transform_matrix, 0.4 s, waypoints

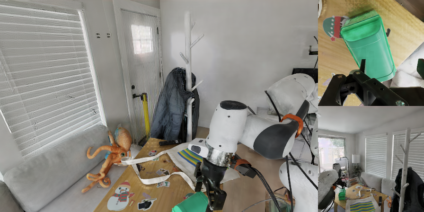R 347 205 133, 15 20 -97, -67 74 5, 80. Camera 262 575 629, 50 -79 -37, -86 -51 -6
matrix: -0.731 -0.667 0.146 0.347 -0.639 0.743 0.200 0.205 -0.241 0.053 -0.969 0.133; gripper: 0.080

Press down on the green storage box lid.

matrix: -0.618 -0.785 0.045 0.375 -0.783 0.619 0.052 0.198 -0.069 -0.003 -0.998 0.132; gripper: 0.084
